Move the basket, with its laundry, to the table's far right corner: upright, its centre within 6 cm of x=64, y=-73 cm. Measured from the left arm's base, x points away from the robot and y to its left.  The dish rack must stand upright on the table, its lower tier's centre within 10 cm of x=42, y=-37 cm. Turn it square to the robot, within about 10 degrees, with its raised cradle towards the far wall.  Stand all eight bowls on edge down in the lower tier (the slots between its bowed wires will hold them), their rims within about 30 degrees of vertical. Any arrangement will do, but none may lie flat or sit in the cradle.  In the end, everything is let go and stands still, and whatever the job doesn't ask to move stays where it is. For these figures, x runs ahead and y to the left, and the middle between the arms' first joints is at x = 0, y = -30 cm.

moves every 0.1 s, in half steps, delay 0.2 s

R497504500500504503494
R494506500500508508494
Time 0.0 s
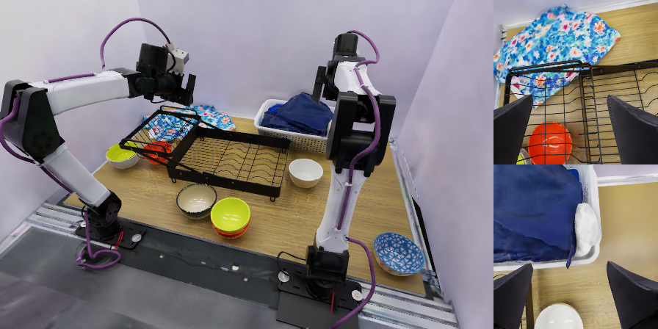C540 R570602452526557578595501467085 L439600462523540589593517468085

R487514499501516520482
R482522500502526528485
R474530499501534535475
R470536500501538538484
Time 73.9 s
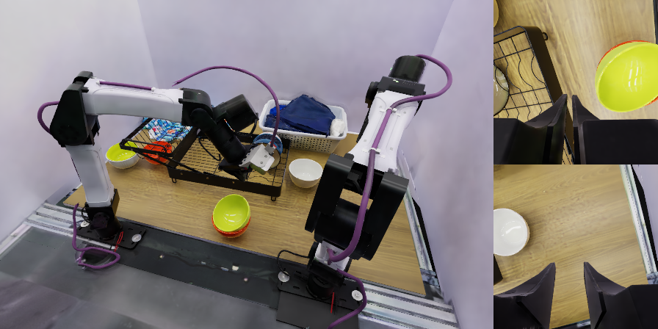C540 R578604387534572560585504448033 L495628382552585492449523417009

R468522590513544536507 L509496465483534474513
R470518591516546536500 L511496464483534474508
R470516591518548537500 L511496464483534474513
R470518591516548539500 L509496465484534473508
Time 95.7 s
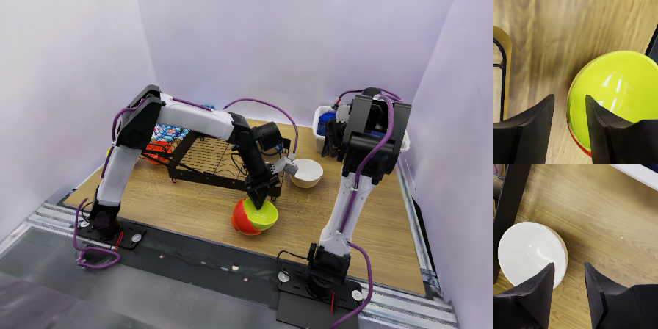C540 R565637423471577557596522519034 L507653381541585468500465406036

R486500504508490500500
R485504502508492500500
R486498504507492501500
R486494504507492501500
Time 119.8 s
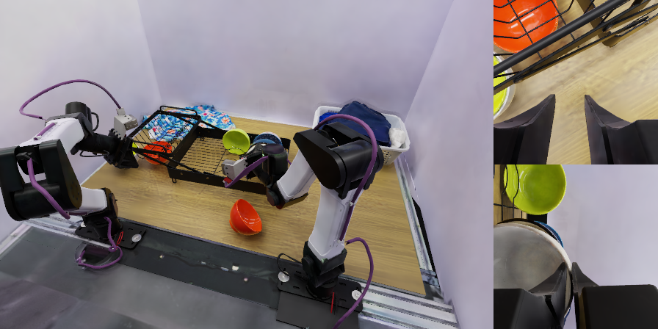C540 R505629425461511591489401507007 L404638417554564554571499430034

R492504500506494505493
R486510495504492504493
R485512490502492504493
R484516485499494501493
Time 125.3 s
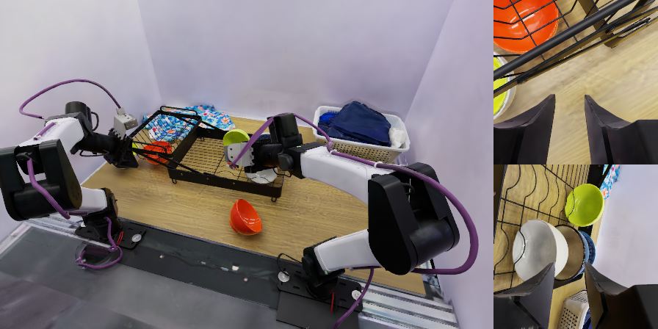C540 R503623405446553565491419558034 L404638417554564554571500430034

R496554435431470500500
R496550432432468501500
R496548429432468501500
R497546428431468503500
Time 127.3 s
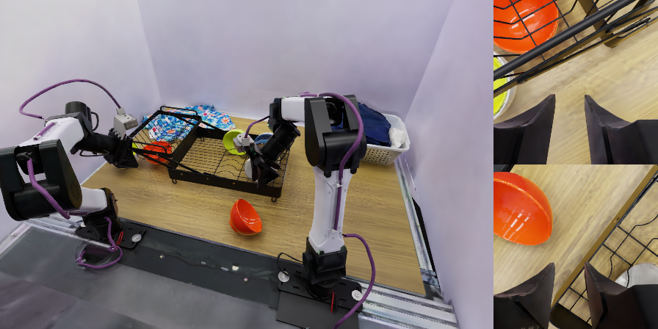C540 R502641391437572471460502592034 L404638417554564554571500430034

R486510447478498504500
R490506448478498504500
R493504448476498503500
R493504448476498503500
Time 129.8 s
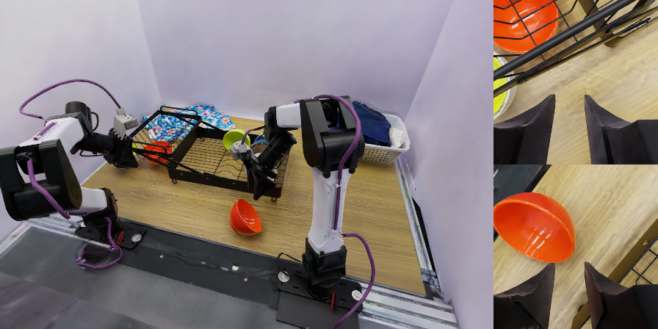C540 R499644382437567461458512590034 L404638417554564554571500430034

R463530494502504504500
R469520502503504505500
R473514506503506505500
R475510507505506507500
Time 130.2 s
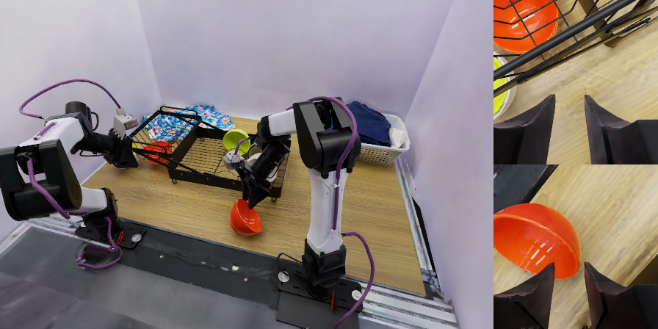C540 R495650378438567459456514589034 L404638417554564554571500430034

R478510504503504505500
R477508501503504505500
R480504504503504505500
R480504504503504505500
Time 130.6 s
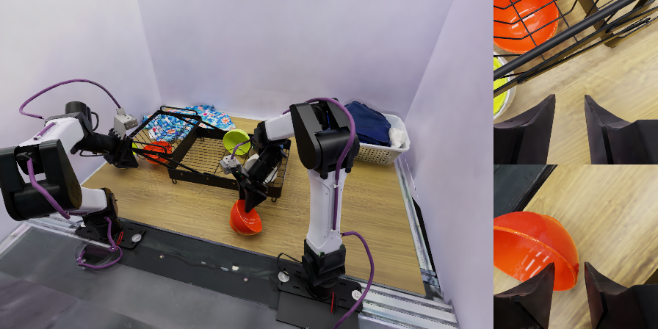C540 R492653378438567460457513589034 L404638417554564554571500430034

R480504504503504505500
R482500505503502505500
R485498505503502505500
R489494506503502505500
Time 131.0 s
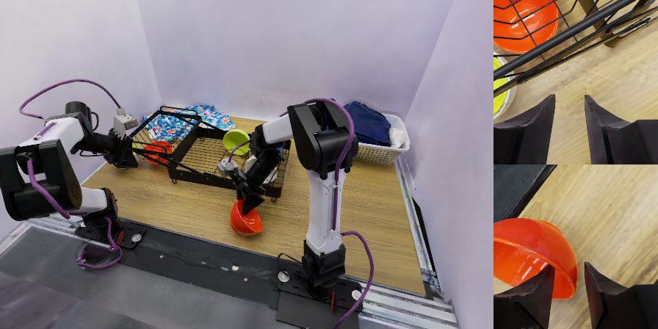C540 R491655377437567460457513589034 L404638417554564554571500430034

R491494508503502505500
R492494506
R492492506
R493494505
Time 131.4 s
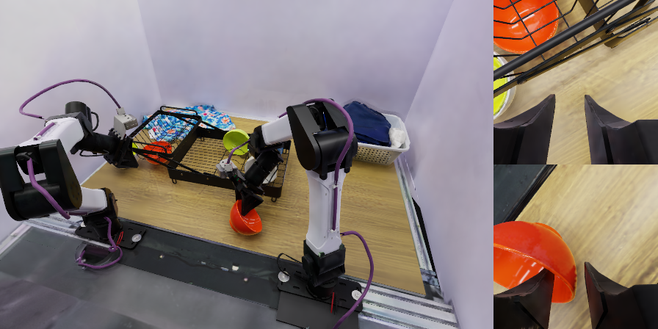C540 R490655377437567460457513589034 L404638417554564554571500430034

R496494504
R497494503
R499496501
R500496503
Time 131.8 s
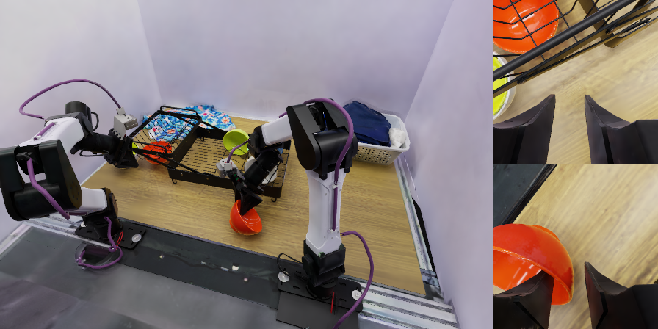C540 R489655377436566461457512590034 L404638417554564554571500430034

R501496501
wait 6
R501498501500500500465
R500498500500500500465
R500500500499500499477
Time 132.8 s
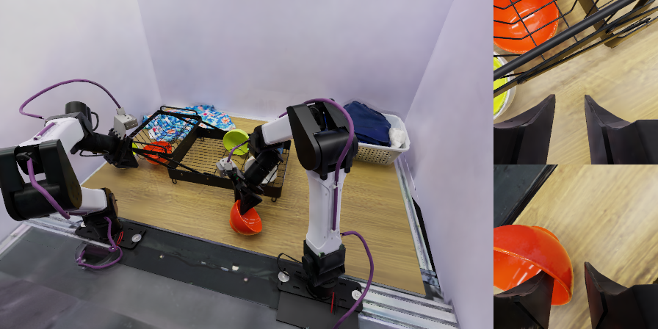C540 R489655378435566461458511590029 L404638417554564554571500430034

R500500500499500499491
R500500500499500499491
R500500500499500499491
R500486500
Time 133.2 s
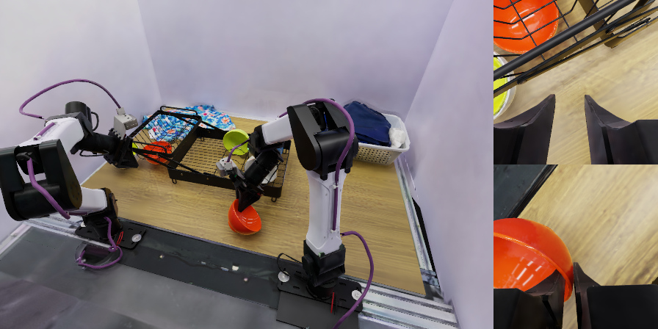C540 R489654378435566461458511590010 L404638417554564554571500430034

R500474500
R501440501
R499410504
R499394510508504500491
R500398508510506498491
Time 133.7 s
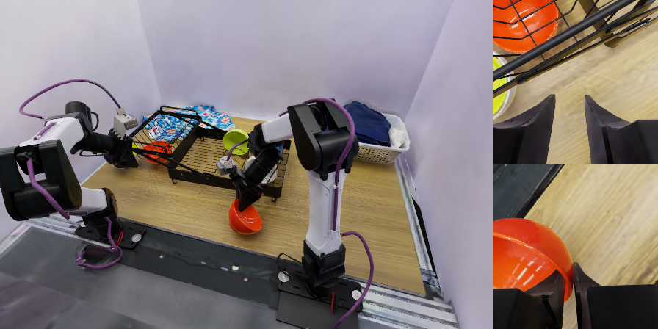C540 R489651377436566460458513590010 L404638417554564554571500430034

R500408518515514492491
R500416533521522489491
R497422548530530484491
R498424560537534482491
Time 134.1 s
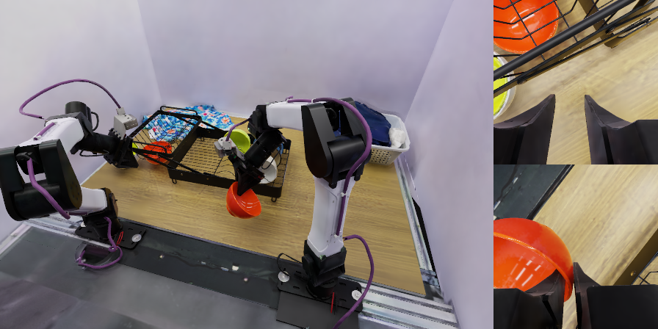C540 R488636380434567467461506592010 L404638417554564554571500430034

R496428571543538482491
R493430583547540483491
R494436591549542484491
R493438595550542486491
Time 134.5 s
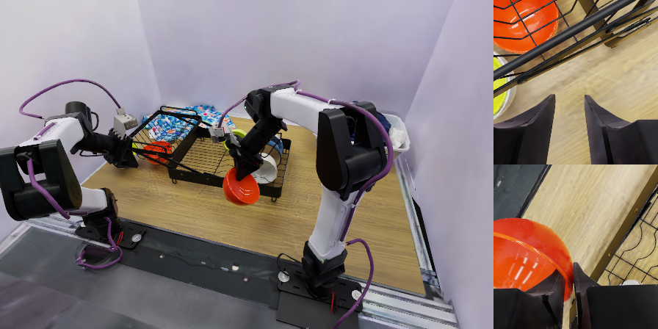C540 R488625384436575485473496596010 L404638417554564554571500430034

R494440599553544486491
R493438601557544487491
R493436604559544488491
R492434608562546491491
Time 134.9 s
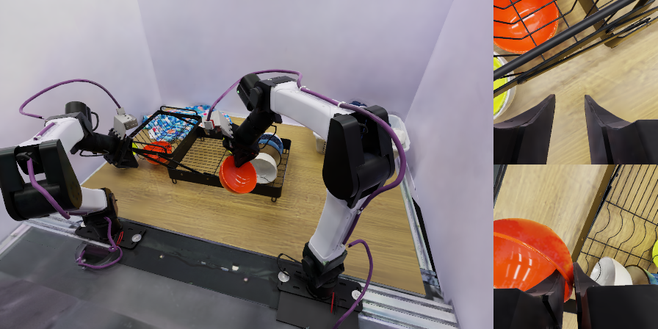C540 R487620391443582508486481597010 L404638417554564554571500430034

R494432612563546492491
R494430612566546492491
R494432612566546492491
R494434609568548493491
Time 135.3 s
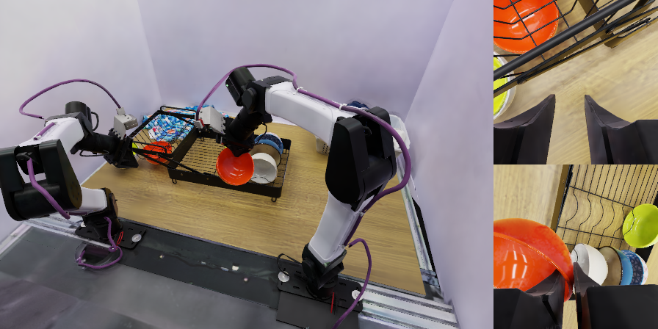C540 R487616400453582532498463593010 L404638417554564554571500430034

R495440611566548495491
R496448609565548493491
R496464606562550494491
R499478603559550491491
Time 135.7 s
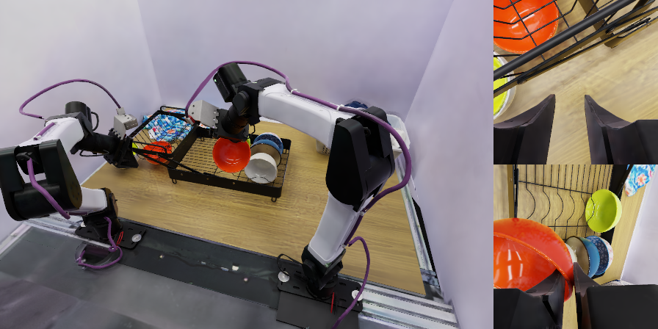C540 R485610409464574557508442581010 L404638417554564554571500430034

R499486601559550491491
R501482598563550492491
R501482595565550493491
R502482591566550495491
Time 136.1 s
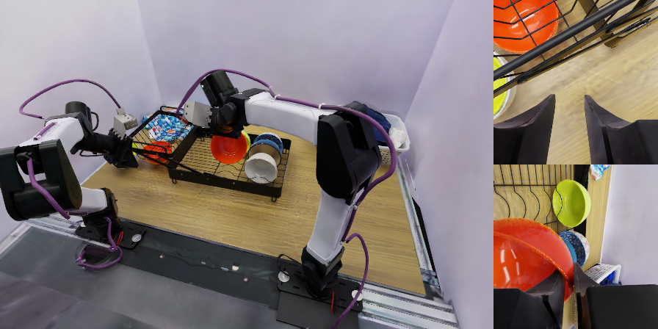C540 R484611420480563575514426566009 L404638417554564554571500430034

R502484591568550493491
R504488586568550493491
R509496580565548493491
R511500569559544497491
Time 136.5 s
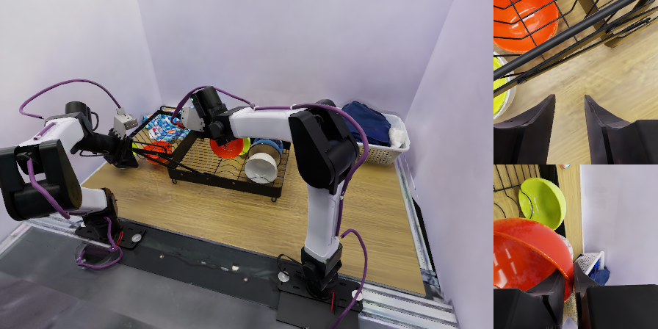C540 R483614431497546589518413545009 L404638417554564554571500430034

R513492552551536500491
R518490537541530505491
R520488526533524505491
R521494519526520507491
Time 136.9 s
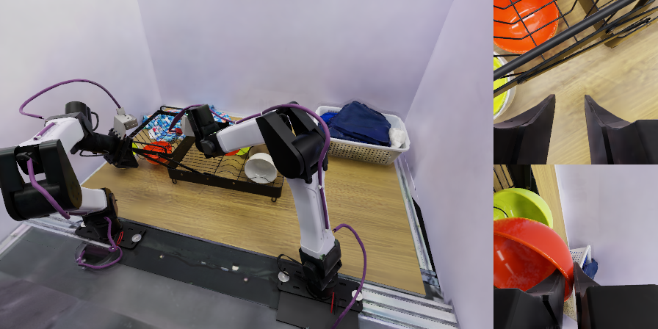C540 R482620440510529595516405527009 L403638417554564554571500430034

R519504514522518506491
R521510513517516505491
R522510511516516503491
R523508513513516504491
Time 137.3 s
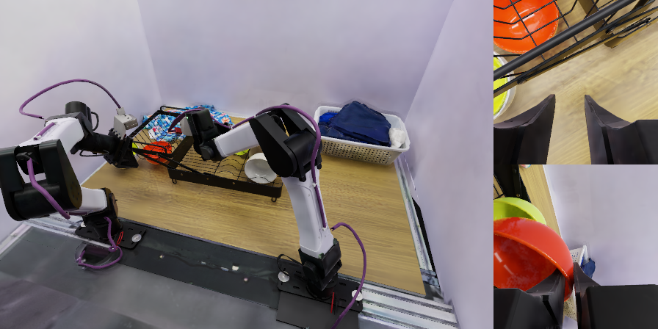C540 R481621443512522597518404519009 L403638417554564554571500430034

R525508511513516504491
R525512511513516504491
R523508510513514504491
R522504509513514504491
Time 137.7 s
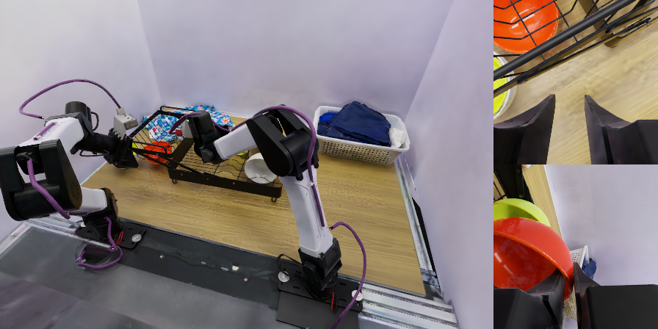C540 R481623444513521597518403519009 L403638417554564554571500430034

R522500506512514505491
R520496505512514505491
R520496505512514505491
R520498505512514505491
